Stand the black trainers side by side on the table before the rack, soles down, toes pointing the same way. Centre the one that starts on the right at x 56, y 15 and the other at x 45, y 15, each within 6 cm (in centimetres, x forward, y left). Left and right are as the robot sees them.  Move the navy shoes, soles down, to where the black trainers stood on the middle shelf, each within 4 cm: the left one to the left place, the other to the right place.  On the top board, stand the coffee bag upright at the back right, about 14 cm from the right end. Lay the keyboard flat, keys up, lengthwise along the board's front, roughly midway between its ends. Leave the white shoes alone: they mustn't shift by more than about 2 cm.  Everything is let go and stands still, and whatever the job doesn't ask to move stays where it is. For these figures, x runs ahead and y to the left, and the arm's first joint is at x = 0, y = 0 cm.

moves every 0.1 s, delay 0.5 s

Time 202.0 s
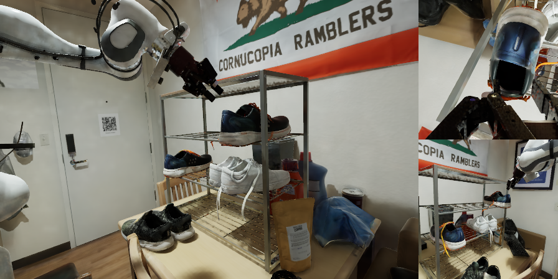C507 R505485406571570512450536579041e349461358

R508498501
R505498501
R502499500
hold
R497500500
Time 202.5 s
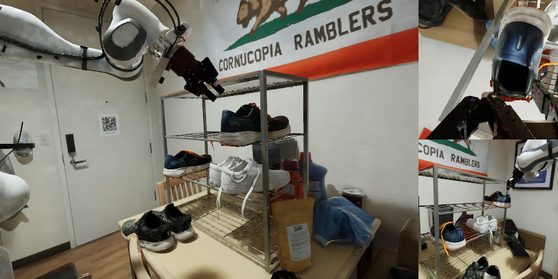C507 R506485406571570510452537580041e351461358

R497500500
R497500500
R497500499
R497500499
R497500499
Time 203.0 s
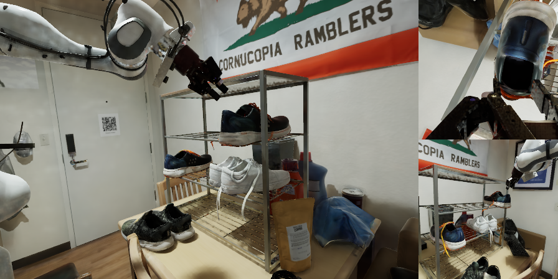C507 R508484406571570510453536581041e353461359

R498500499
R498501499
R499501499
R499502499
R499502499
R512510501501502498500
R525517503502503495500
R532520504502504494500
R542525507503504493495
R546525508504503493495
R543521508504502494500
R539520508504501495500
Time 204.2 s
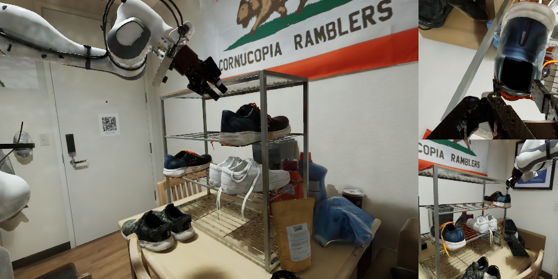C507 R509485406572569509454537581041e354461359

R533516508503501496500
R529512508503500497500
R525507508503500497500
R523504508502499497500
R520502508502499497500
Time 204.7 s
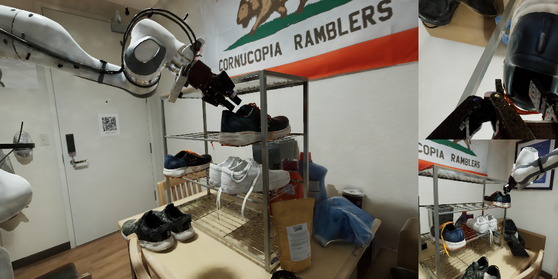C507 R520494406576565507460538584036e362460360

R519505507502499498500
R519506507
R518507507
R518508507501499498500
R518508507501499497500
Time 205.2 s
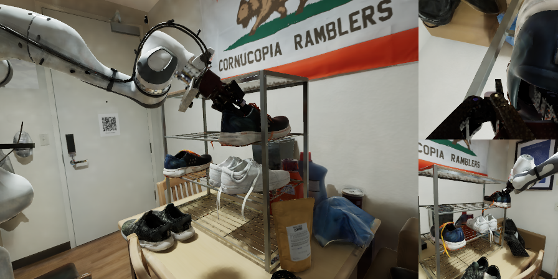C507 R527499407577563506462538585036e369460360

R515508507501498498500
R513507507
R510506507
R509505507
R508505507
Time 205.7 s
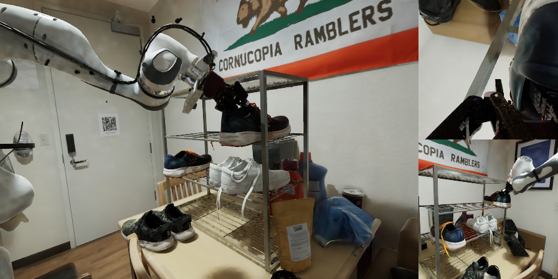C507 R530500407578562505464539585036e372460359

R508505507
R507505506
R506504505
R503503504
R501502502
hold
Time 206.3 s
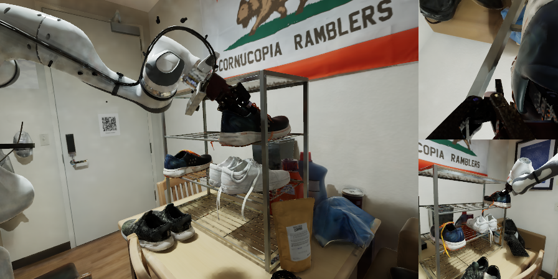C507 R532501408579561506464539585036e374461359

R498500500
R498500500
R498500500
R498500500
R498499500
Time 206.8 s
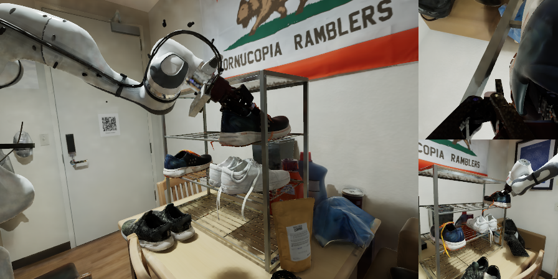C507 R534502409579561508462538585036e376461359

R498499500
R498499500
R498499499
R498499499500501500463
R498499499500501500463
R498499499500501500467
R499498496500501500476
R499498496500501500485
R499499498500501500490
R499499498500501500491
R499499498500501500492
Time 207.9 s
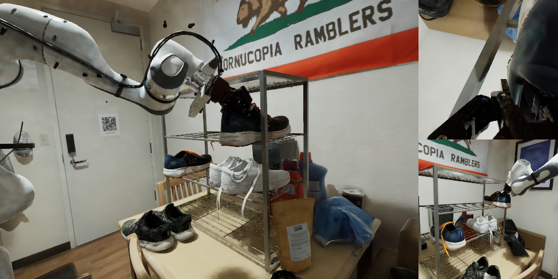C507 R533502410579561508462538584015e377461359

R499499498500501500492
R499499498
R499499498
R499499499
R499499499
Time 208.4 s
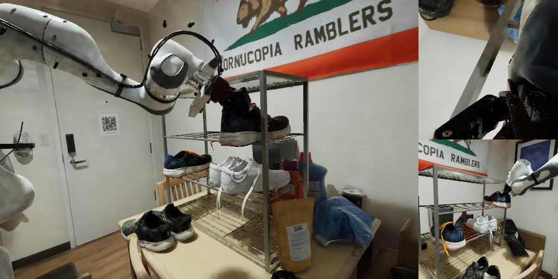C507 R534502409579561508462538584008e376461359

R499499499
hold
hold
hold
hold
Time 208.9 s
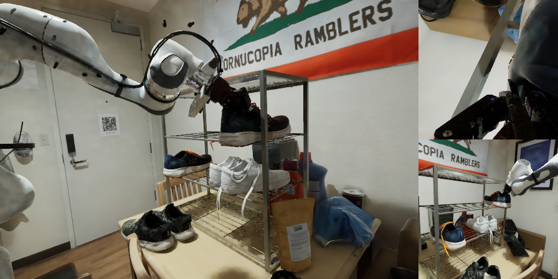C507 R533502409579561507463538585008e376461359

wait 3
R501498501
R501498501
R501498501
R501498501
R500498501
R492492498499500500493
R484486495497500500493
R471485488496500501493
R459487483495500501493
R457490481495500501493
R453490481496499501493
R451490481497498501493
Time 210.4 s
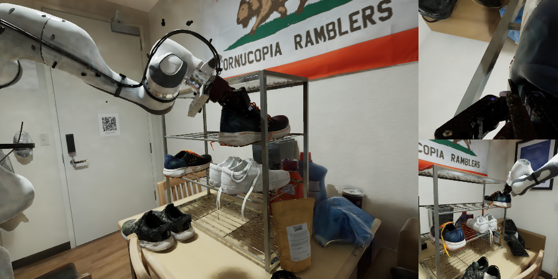C507 R532501409579561506463539585007e373461359

R451489482498497500493
R449491484498496501493
R447495487498495502493
R446497489498494503493
R459500493498495503493
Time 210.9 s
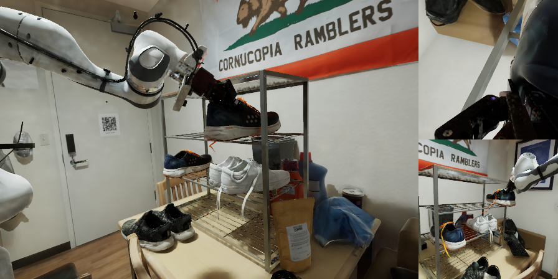C507 R521496404579562504464541584007e361460360

R460502491498494502493
R460505488498494502493
R456508486498492503493
R462506487498493503493
R460507486498492502493
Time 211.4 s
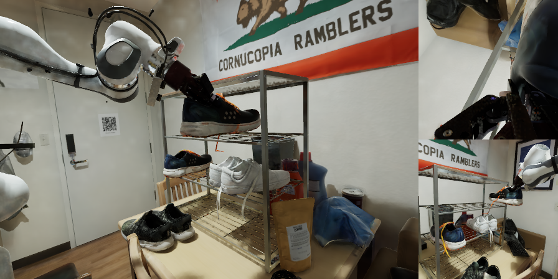C507 R504493400578563505461542582007e344463357

R459508485498492502493
R456511483498491502493
R464509487499492501493
R463514493498492502493
R462520499497491503493
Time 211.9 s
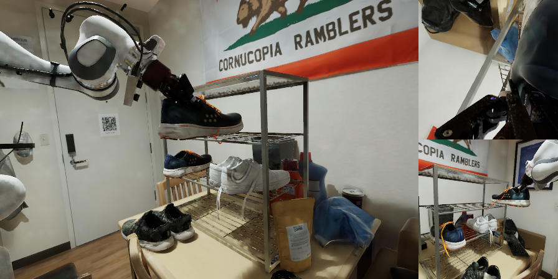C507 R490494396576565509456541580007e331467350

R459525502496490504493
R461528510496491504493
R463529517496491504493
R466530523496492504493
R476522520496494502493
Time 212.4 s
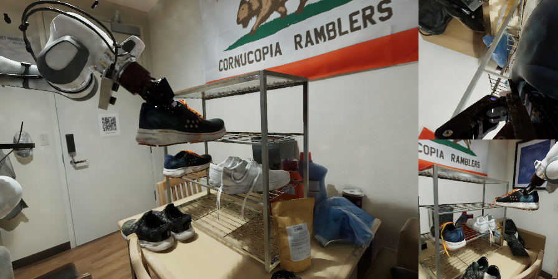C507 R476498390573567513450541576007e319474342

R480522523496495502493
R482523526497497502493
R481526532497497503493
R485521528498498503493
R488521532
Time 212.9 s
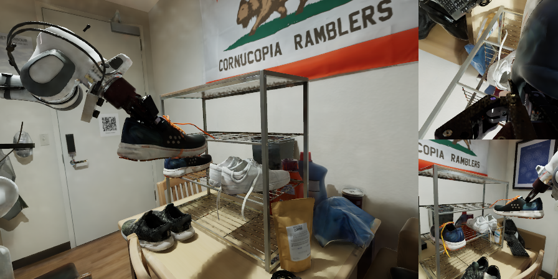C507 R463509395568571516441541570007e312481336

R491521535
R492524542
R496519537
R500518541
R504517544502500499492
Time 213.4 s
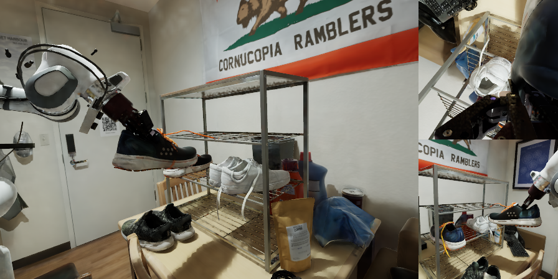C507 R456518404566574515437542565007e311482336

R505518550503501498492
R507514543503501499492
R511512544503502498492
R514508546504502497492
R516506552505503496492
